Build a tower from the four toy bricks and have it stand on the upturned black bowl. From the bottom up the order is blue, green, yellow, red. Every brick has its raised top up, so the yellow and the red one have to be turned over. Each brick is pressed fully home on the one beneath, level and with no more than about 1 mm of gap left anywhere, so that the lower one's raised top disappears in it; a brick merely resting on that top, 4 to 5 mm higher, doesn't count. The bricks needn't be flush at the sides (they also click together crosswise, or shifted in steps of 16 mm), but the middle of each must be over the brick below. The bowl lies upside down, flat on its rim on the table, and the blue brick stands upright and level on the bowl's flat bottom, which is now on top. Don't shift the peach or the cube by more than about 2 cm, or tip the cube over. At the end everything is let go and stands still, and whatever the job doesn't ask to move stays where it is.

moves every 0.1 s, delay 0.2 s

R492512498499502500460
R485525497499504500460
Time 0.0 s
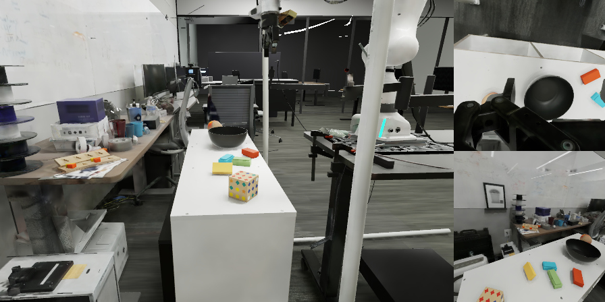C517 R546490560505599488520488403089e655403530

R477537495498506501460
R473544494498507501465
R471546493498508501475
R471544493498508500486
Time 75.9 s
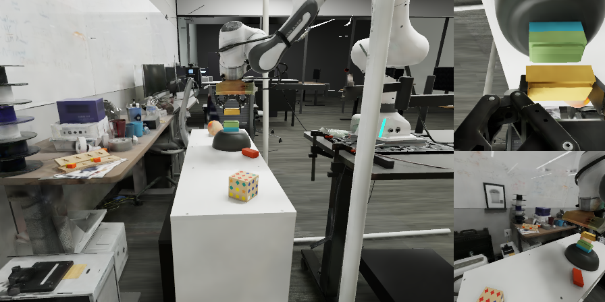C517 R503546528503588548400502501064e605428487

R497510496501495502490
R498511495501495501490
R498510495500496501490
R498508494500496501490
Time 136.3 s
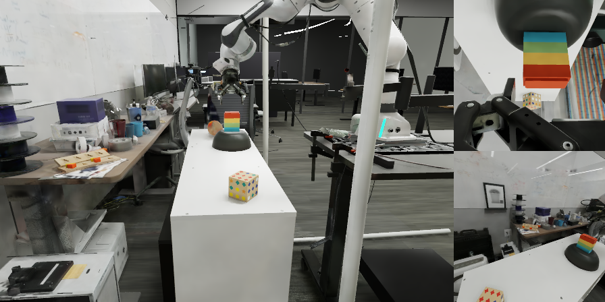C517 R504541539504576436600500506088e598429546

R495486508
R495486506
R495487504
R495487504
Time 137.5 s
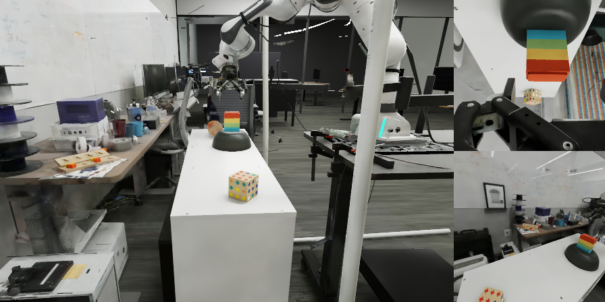C517 R503537543504576435600501506088e598429547

hold
hold
hold
hold
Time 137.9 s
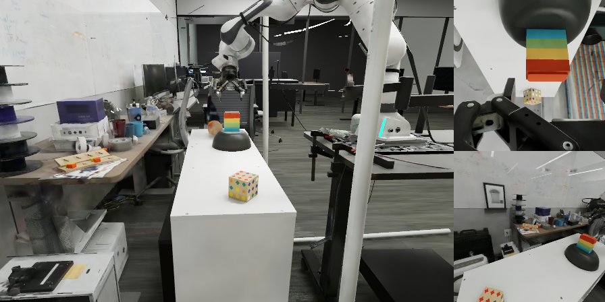C517 R503537542504575434600500506088e598429547

hold
hold
hold
hold
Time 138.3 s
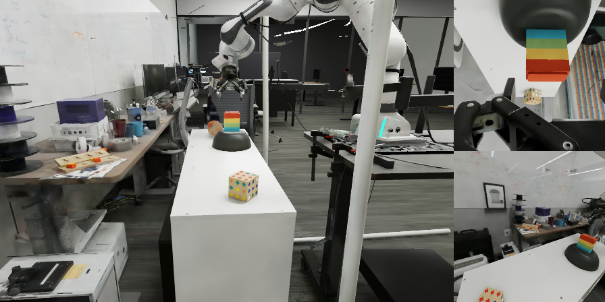C517 R503537542504575434600500506088e598429548

hold
hold
hold
hold
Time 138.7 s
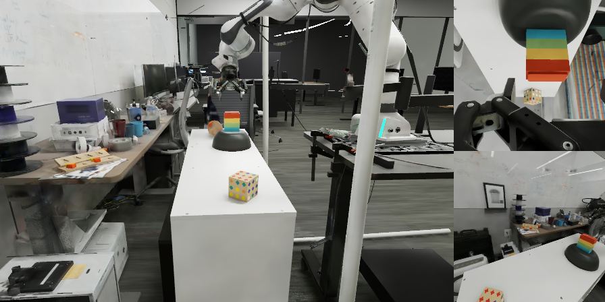C517 R503537542504575434600500506088e598429548

hold
hold
hold
hold
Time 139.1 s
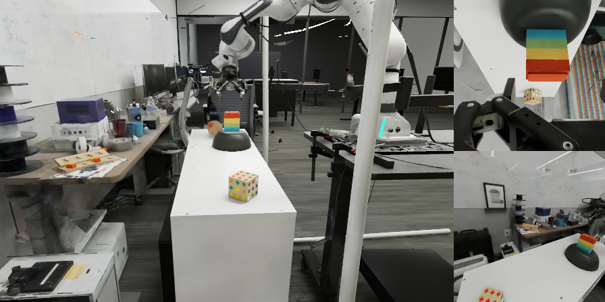C517 R503537542504575434600500506088e598429548

done
